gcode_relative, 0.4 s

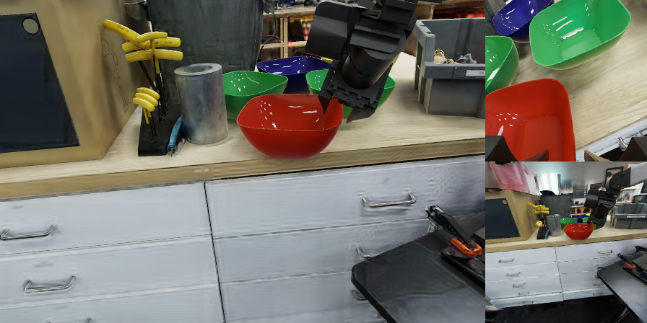R 280 204 86, 72 -33 -61, -62 -70 -35, 42. Camera -184 577 316, 82 -32 -48, -40 -91 -7

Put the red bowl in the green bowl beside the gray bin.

G91 G1 X-0.3 Y-0.1 Z-0.1 A-0.2 B-0.1 C-0.2 S41.9
